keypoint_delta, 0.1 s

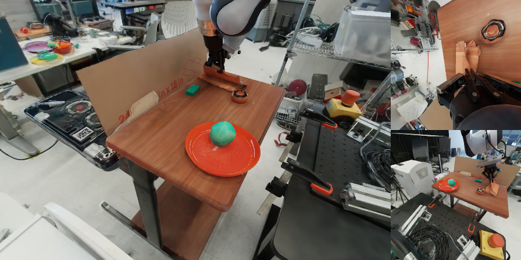R 110 278 683, 29 89 35, -52 45 -72, 9. Camera 347, 4 65 76, 100 -6 0

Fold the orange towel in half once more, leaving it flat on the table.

R493530484499495508506492518
